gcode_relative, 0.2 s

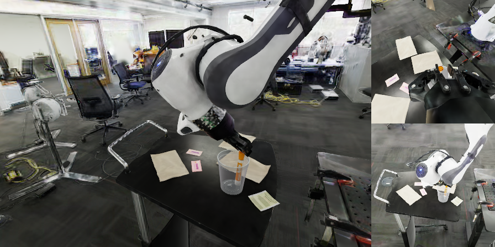R 440 46 136, -40 -52 -75, -80 60 2, 31. Camera 370 540 443, 41 -81 -42, -90 -43 -5

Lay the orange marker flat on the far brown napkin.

G91 G1 X-0.3 Y-0.2 Z-0.7 A0.0 B0.1 C0.2 S31.4
